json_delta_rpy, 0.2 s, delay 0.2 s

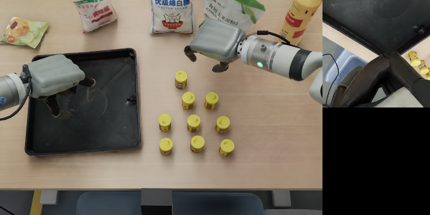R 440 -89 114, -11 20 -97, 42 90 14, 44, tips -21 90 126, -35 126 145, -32 75 86, -48 77 74, -62 75 62. L 310 185 158, -30 -31 -90, 71 -71 0, 45, tips 4 90 125, 20 129 145, 21 76 82, 37 80 72, 54 79 61. Camera 6 -17 867, 39 3 -92, 2 -100 -3

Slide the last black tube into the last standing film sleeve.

{"right": {"position": {"x": 0.6, "y": -5.7, "z": 4.0}, "grip": 0.49}, "left": {"grip": 0.47}}
